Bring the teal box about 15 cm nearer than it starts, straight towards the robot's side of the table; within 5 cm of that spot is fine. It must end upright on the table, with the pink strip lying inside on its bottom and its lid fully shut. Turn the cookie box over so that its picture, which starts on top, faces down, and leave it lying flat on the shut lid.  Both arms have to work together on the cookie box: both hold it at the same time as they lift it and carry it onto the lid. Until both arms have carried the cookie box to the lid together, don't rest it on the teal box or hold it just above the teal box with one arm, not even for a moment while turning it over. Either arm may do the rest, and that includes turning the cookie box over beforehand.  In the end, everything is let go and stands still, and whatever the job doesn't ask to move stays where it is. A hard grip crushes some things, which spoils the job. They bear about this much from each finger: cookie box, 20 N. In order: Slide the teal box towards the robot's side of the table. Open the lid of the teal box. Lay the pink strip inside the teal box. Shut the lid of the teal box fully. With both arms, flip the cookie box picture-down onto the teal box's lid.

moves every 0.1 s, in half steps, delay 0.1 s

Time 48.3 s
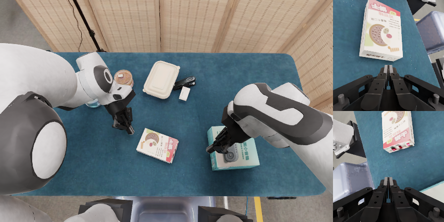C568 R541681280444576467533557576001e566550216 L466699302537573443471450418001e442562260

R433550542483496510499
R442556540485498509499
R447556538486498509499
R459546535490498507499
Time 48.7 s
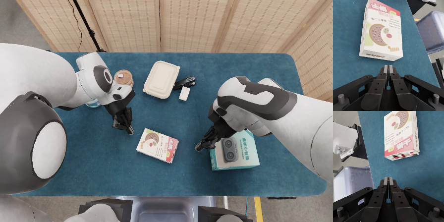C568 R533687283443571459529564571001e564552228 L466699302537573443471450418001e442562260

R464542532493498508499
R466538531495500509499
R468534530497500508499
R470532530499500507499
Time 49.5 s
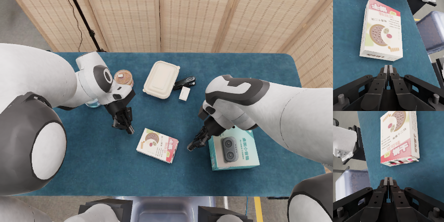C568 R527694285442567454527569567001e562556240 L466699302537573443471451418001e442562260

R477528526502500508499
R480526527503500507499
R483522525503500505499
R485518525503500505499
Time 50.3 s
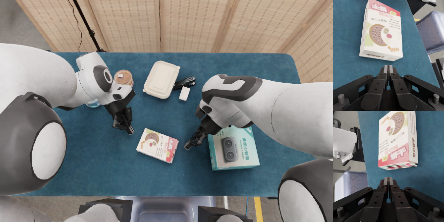C568 R524696286441566453525570567001e561558244 L466699302537573443471450418001e442562260

R500510509
R503506505
R503500503
R504496500
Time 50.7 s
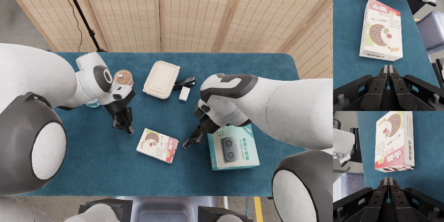C568 R523698288441566453524569568001e560560247 L466699302537573443471450418001e442562260

R502494499
R501494497
R501496497
R500496496
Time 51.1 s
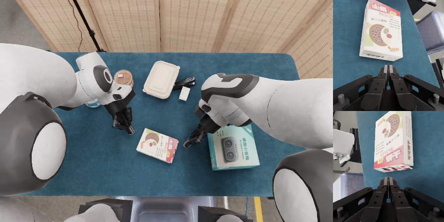C568 R524698288441566454524569568001e561560247 L466699302537573443471450418001e442562260

R501496497
R501496497
R501496497
R496514486 L507516497
R491532476 L514530496
R486544469 L517542494
R483550468 L519550498
R482554471 L519558502
R482554475 L520558506
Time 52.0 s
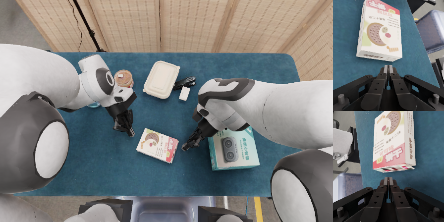C568 R522702285440566455525569569001e560560247 L467702300536573441471449419001e443563261

R487544482 L519550509
R484538490 L526542508
R481530498 L530534508
R480526500 L530530508
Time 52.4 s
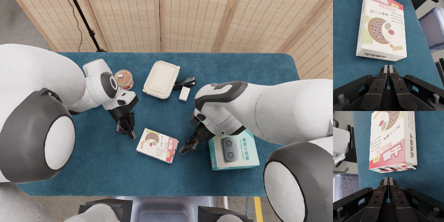C568 R520706283440566455525569568001e559562250 L468706299535573441471448419001e444565263

R478522504 L532526507
R477520506 L531524505
R480518509 L529522506
R481518511 L527520505
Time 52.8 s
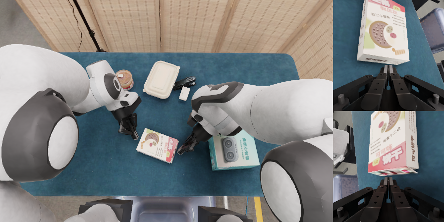C568 R518707283440566455524569569001e558562251 L471707298535573441470449420001e445565264

R483518510 L527520505
R486518509 L523520507
R487518506 L519520507
R489518505 L517520508
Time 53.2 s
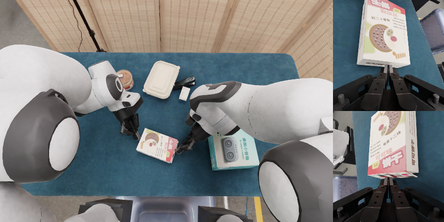C568 R516707284440566455524568569001e558563251 L472707298535573441470449420001e445565264

R491518504 L515518508
R492518506 L515518508
R492518506 L515518508
R492516506 L514516507
R494514505 L512514503
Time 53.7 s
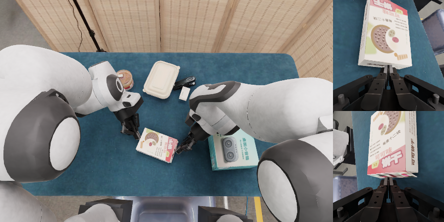C568 R516708284440566455524569569001e558563252 L473708299536573442471450419001e445565264

R494510505 L512510501
R494508505 L509504500
R492504506 L509502500
R491502504 L509500500
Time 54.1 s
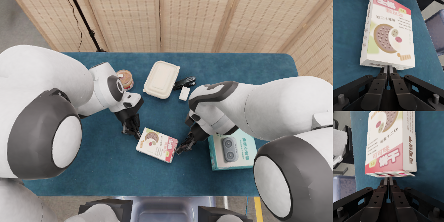C568 R516709284441566454524569568001e557564253 L473710299536574443472450418001e445566265

R491500504 L509500500
R491498504 L506500499
R491498504 L506500499
R491498504 L506500499
R491498504 L506500499
R491498504 L506500499
R491498504 L506500499
R491498504 L506500499
R491490504 L506490499
R493480503 L506482499
R501460511502506508499 L512460501495494489499
R508440516506510517499 L517440503493484479499
R518420525507516525499 L527422505491478471499
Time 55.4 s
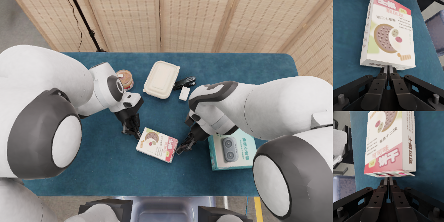C568 R517710284440566455525569568001e558564253 L474709299538573443473450418002e445566265

R523402527509518533499 L529408506489474467499
R527388525511518539499 L536402506490474465499
R531384523511516539499 L537402505490474465499
R531384519512516541499 L539406504491474467499
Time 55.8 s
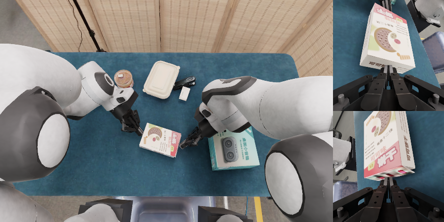C568 R521703289431561462524569568001e561563251 L477701302556564447479450416002e442564263

R529386515511516539499 L538408500493474466499
R529390515510516540499 L539410498493474466499
R529390515510514540499 L540410495495474465499
R529392515510514541499 L540412495495476465499
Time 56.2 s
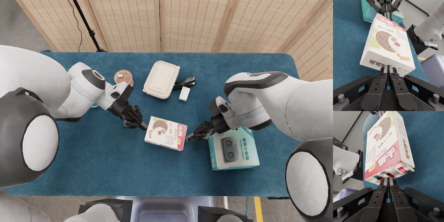C568 R527693295420552471520570569001e566560248 L483691305573552455484449415002e439562260

R530392517510514541499 L540412495496476467499
R532394516510514540499 L542412496497474466499
R532394516510514540499 L544410495497474466499
R532396516510514540499 L544410495497474466499
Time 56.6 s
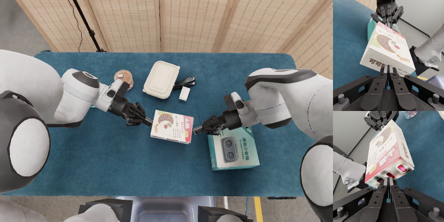C568 R533684300411540479515570570001e571560247 L489682307586539466490449415002e437561258

R532396516508514540499 L544410495499474465499
R532398516508514540499 L545412497500474467499
R534402515508512540499 L547412496502474466499
R534408515508512540499 L547414498502476466499
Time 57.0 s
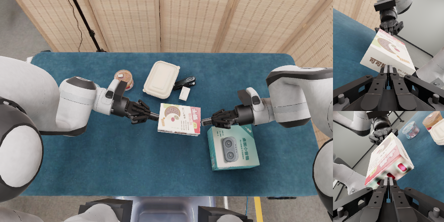C568 R539674305404527489511570570001e575560246 L495673310595524480495448415002e437559255

R534416515506512541499 L549418497503476468499
R526434508506508537499e538510502 L540434495504480471499
R518452501505506531499e535510504 L532450492505486478499
R510464493506502526499 L524460491505490482499
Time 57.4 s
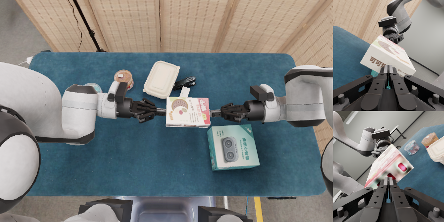C568 R545666311401513497508571570001e579562248 L502666312599511494500448415002e437558253

R505468491505502524499 L521466493505492482499
R503468492506500522499 L521468493505494482499
R502466490506500522499 L520470491506496484499
R499464487506498517499 L516474488505500487499
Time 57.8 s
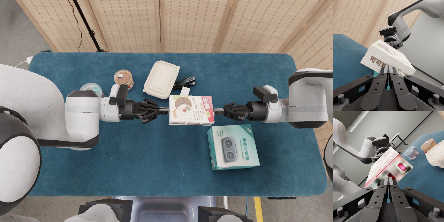C568 R547666312400507500505571570001e582564250 L504665313600505501503448415002e438558253

R494464483505498515499 L512476488507502490499
R491462480506496513499 L510476489505504491499
R491462480506496513499 L510476489506504493499
R491462480506496513499 L510476489506504493499
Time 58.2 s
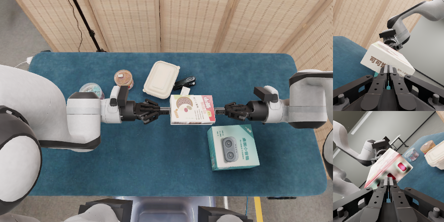C568 R548666313400505501505571570001e583565251 L505665313600504502504448415002e438558253

R490462478506496513499 L508478490506504493499
R488464479505496511499 L508480488504504494499
R488468479504496509499 L508484490503504497499
R486472480504496509499 L507488490
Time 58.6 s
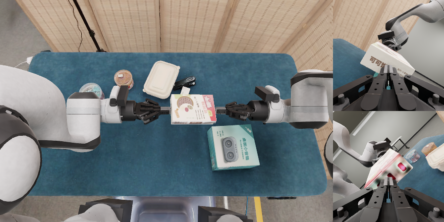C568 R549665313400504501503571571001e584565251 L505663312600501502502449414002e438558253

R486472480505496506499 L507488490
R486472480505496506499 L507488490
R486472480503496507499 L505488491
R486472480503496507499 L505488491
R486472480503496507499 L505488491
R486472480503496507499 L505488491
R486472480503496507499 L505488491
R486472480503496507499 L505488491
R486472480503496507499 L505488491
R486472480464496508499 L505488491463504497499
R486472480424498507499 L505488491421502497499
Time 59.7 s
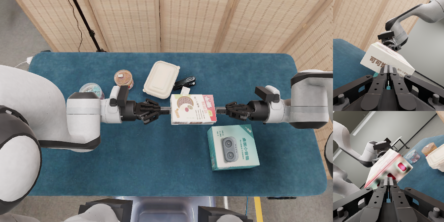C568 R549665313400503501503572570001e584565251 L505663312600501502502448415002e438558253

R486472480391498507499 L505488491388502497499
R486474480375498507499 L506488493373502497499
R486474480369498508499 L506488493369502497499
R486474480365498508499 L506488495364502497499
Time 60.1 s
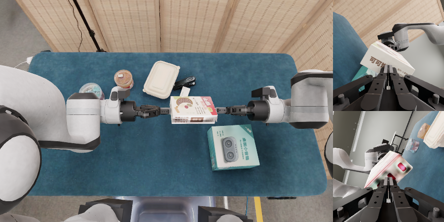C568 R549665313400503501503596526001e584565251 L505663312600501502502412452002e438558253

R486474480362498507499 L506488495364502497499
R485476483362498507499 L506488495362502498499
R485476483362498507499 L506488495362502498499
R486476484362500507499 L506488495361502496499
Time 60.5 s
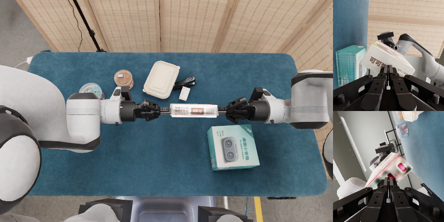C568 R549665312400503501502591458001e583565252 L505663312600501502501402518002e438558253

R486476484362498507499 L506488495361502496499
R486476484364498506499 L506488495362502498499
R484476485364498506499 L506488495362502498499
R484476485364498506499 L505488496362502498499
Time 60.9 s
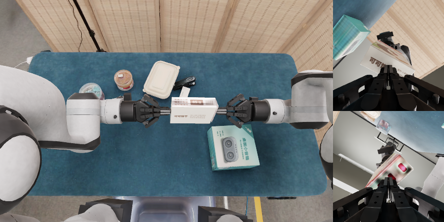C568 R549665312400502501500543410001e583566252 L505663312600500502499437577002e438558253

R484476485362498507499 L505488496362502498499
R484476485362498507499 L505488496362502498499
R484476485362498507499 L506488495362504498499
R484476485364498506499 L506488495362504498499
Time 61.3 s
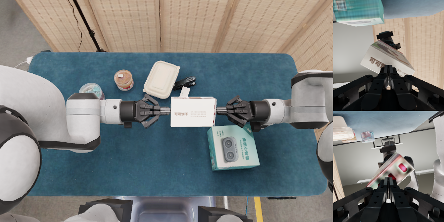C568 R549664313400502501498475403001e582566252 L505663312600500502498501600002e438558253

R512486473404494498499 L531498486402508508499
R538494463443486491499 L555508477441512516499
R556500454472482487499 L572514469473516523499
R570504447485478483499e519498489 L586518467487520530499
